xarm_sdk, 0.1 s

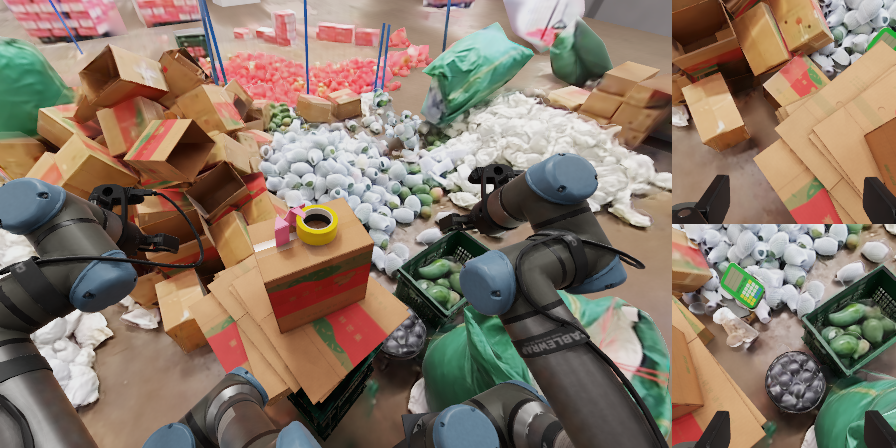R 383 -362 1127, 48 0 -88, -3 -100 -1, 88. L 370 367 1112, 46 1 -89, 2 -100 0, 87. Camera -61 -24 1645, 68 -5 -73, -6 -100 1
right.set_servo_cartesian([382.5, -361.7, 1127.3, -179.0, -28.8, -2.3])
right.set_gripper_position(850)
left.set_servo_cartesian([370.2, 366.7, 1111.5, 179.9, -27.5, 0.9])
left.set_gripper_position(844)

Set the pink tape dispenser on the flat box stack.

right.set_servo_cartesian([404.1, -324.7, 1141.4, -175.3, -25.7, -7.4])
left.set_gripper_position(850)
